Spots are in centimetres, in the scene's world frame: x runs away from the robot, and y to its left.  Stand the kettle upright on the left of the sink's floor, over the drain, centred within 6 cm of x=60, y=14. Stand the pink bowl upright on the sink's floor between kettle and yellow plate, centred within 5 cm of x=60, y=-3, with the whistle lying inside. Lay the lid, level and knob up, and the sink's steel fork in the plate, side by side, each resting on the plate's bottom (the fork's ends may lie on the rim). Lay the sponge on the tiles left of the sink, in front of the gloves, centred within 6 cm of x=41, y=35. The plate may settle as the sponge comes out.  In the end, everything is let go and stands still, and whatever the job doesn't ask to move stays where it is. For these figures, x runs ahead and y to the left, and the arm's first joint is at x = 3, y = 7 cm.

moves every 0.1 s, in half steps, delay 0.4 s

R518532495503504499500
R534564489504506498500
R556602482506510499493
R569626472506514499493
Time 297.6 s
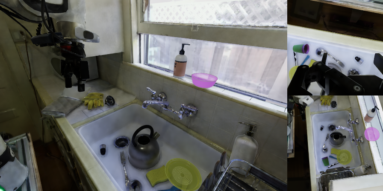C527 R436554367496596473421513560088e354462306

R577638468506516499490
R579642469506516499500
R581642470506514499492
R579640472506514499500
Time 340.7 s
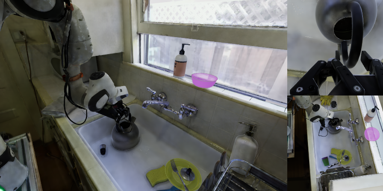C527 R469627433525589539414502551048e422481366

R501496498
R501496498
R499494497
R499494497
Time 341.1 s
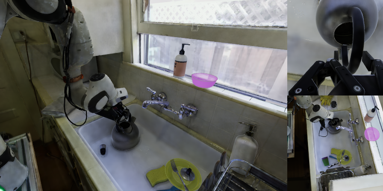C527 R469630432524590537413503550051e422482368

R498494499
R498494499
R498494499
R498496499
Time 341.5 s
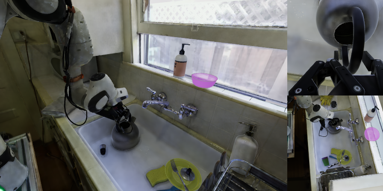C527 R469630432525590536414503550051e422482368

R497496498
R497498498
R497500498
R495500497
R495500497
R495500497
hold
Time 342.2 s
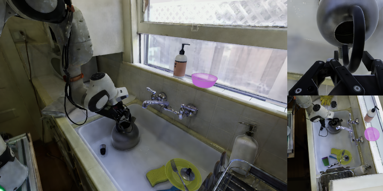C527 R469629432525590536414503550051e421482368

hold
hold
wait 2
R493468488
R485436476
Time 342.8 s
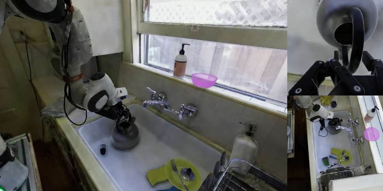C527 R469629432524590536414503550051e421481367

R482398462502508501500
R483372450502516504500
R489352444502530508500
R496342442503542509500
R506338441504552512500
R513338441507556512500
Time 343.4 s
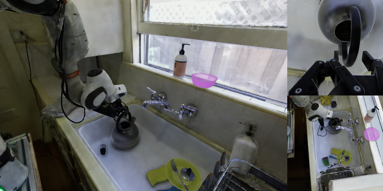C527 R468622430525590537414503551051e417476363

R528344444508560513500
R542350449510562514500
R566364453512566515495
R587374457513570516495
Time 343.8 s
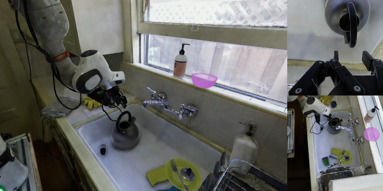C527 R469601423528590533426499567051e403463348

R612388469515572517495
R628400478517574518500
R641412484518574519500
R649420487518574519500
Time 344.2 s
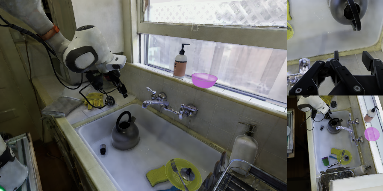C527 R475579415531591528450491586048e386457336

R656426490518574519500
R664432490517572521500
R673444491517568521500
R681454489514566522500
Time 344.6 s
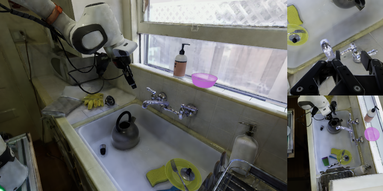C527 R489563409533591524484481597045e382456333

R688468489514560522500
R694480491514556522500
R699494491513550521495
R702506494514544522495
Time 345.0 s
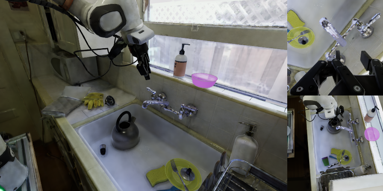C527 R507551407531592522519471594045e390457335

R700516497514538522495
R700524500514536522500
R679526500512530518500
R657526500512526515500e650622521
